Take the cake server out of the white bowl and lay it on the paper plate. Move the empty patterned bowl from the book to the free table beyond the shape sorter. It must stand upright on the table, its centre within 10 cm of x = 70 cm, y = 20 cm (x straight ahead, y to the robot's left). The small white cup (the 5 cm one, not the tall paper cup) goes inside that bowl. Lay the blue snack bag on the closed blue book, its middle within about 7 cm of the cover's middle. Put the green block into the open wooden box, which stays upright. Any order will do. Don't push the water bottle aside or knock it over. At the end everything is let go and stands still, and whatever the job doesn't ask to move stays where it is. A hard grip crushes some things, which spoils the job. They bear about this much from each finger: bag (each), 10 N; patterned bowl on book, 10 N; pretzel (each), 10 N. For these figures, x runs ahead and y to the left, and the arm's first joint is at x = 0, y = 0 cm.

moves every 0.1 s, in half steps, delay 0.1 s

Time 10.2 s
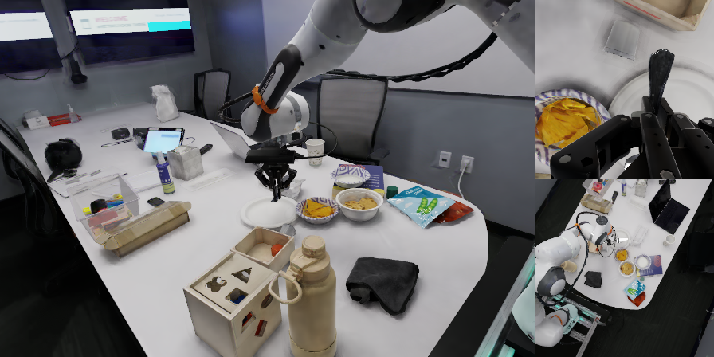C524 R494615458499600499403499524010e554486377

R446546540510514493490
R447544539508512494490
R458540532506510495490
R464540523506508493490
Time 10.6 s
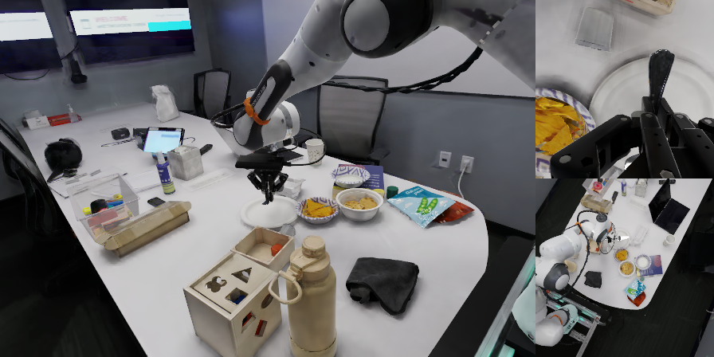C524 R488620464499600503404498530010e550494379

R470540516503506492490
R474538511503504492490
R477536508501504493490
R479534507501504493490
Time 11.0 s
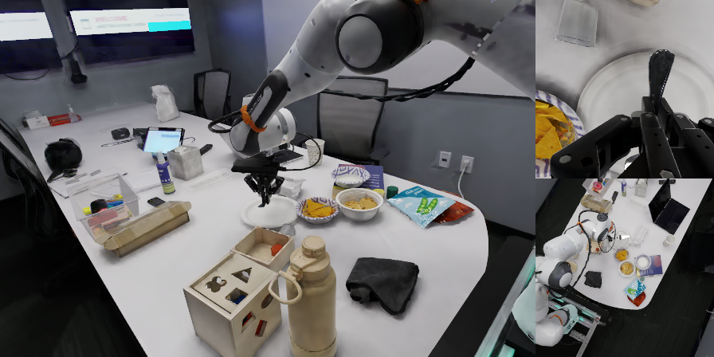C524 R485623466499600504405497530010e548499380

R479534507501504493490
R481534506501504493490
R483530506501504493490
R486526502501504493490
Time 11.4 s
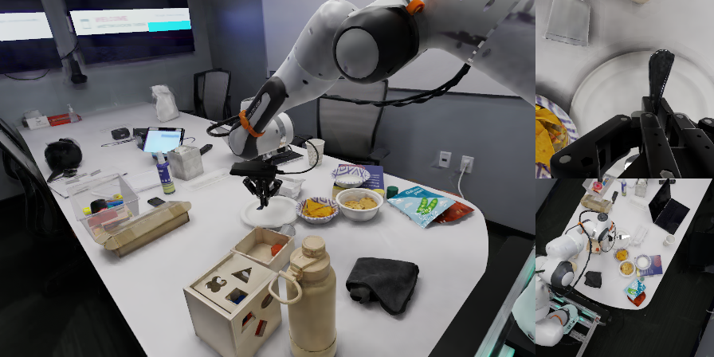C524 R484626467499600505405497531010e547502381

R487520501499504494490
R489518500499504494490
R491516500499504494490
R493516499499504494490
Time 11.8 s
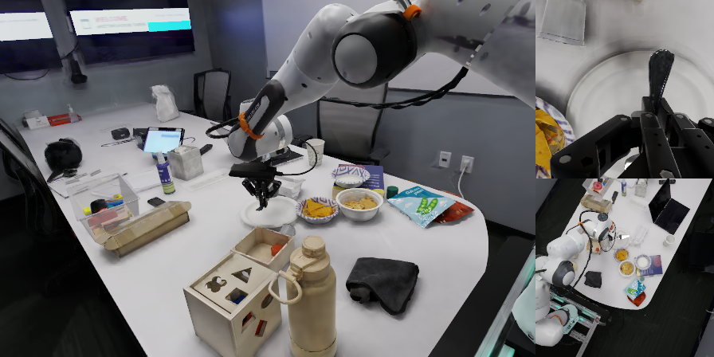C524 R483627467499600504405498531010e547504381

R491514500502502495490
R491510500
R491504500
R496498500
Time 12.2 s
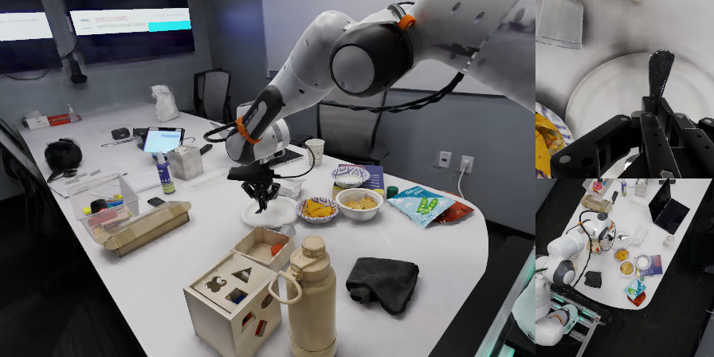C524 R482629467502600505405500532010e546506381

R501496502
R505494502
R504496500
R504498498
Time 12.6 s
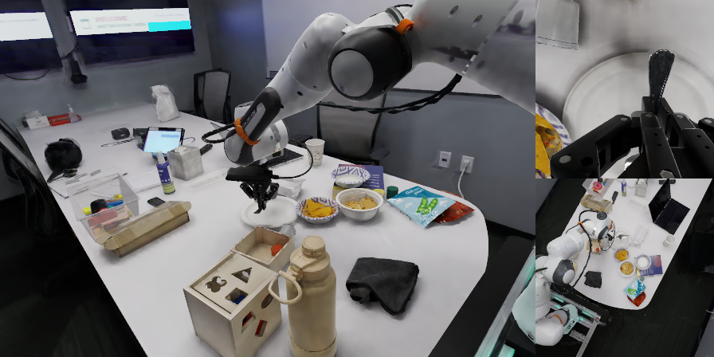C524 R482629467502600506405500532010e545507380

R503498497
R502498495
R502498495
R502498495
R502498495
R502498495
R502498495
R502498495
R501498497
R501496497
R499496498
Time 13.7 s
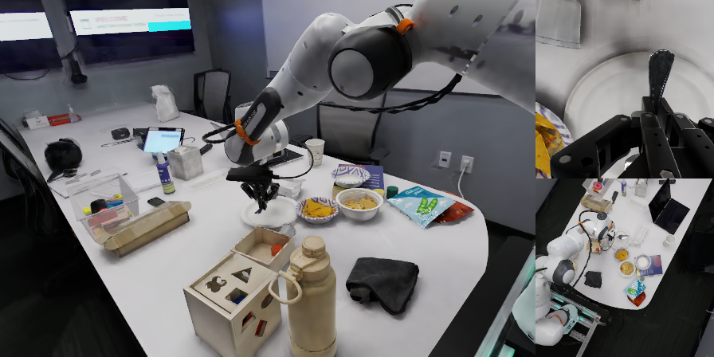C524 R482629467502600505405500532010e545507380

hold
hold
hold
hold
